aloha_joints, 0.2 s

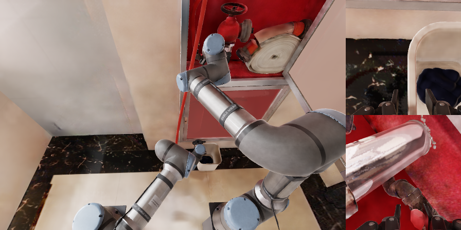R joints -67 -99 -91 -34 65 142, 739 -247 1044, 76 -13 -63, -45 59 -67, 32. L joints -128 -184 -61 -9 98 -37, 547 -248 180, 31 -5 -95, 1 -100 6, 40. Camera -87 -44 1570, 62 0 -79, -3 -100 -2
[-2.227, -3.205, -1.063, -0.163, 1.714, -0.653, 0.45, -1.173, -1.732, -1.585, -0.593, 1.140, 2.479, 0.37]

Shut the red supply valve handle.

[-2.227, -3.205, -1.063, -0.163, 1.714, -0.653, 0.45, -1.269, -1.755, -1.566, -0.508, 1.364, 2.051, 0.36]
